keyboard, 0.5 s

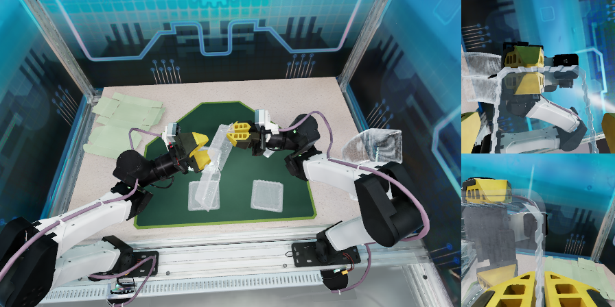R 0 535 400, -99 -13 2, 5 -21 98, 5. L -59 538 359, 91 -18 37, -10 -97 -21, 92. Camera 824, 0 85 53, 100 0 0

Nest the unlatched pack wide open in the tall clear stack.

R> d112 f4 w37 k13 e23 l7 x5 L> d14 f55 w74 i18 q4 j28
